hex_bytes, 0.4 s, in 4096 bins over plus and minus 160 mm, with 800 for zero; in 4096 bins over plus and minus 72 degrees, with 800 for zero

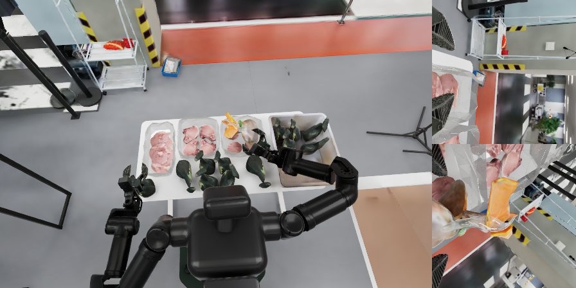R 165 1145 694, -52 34 78, 50 -62 61, 95. L -434 1112 500, -15 24 96, 99 -4 16, 59. Camera 1374, -1 87 49, 100 1 0

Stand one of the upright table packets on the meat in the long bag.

82373D3C99AA83E51F0025235E64C16A97F18153BC
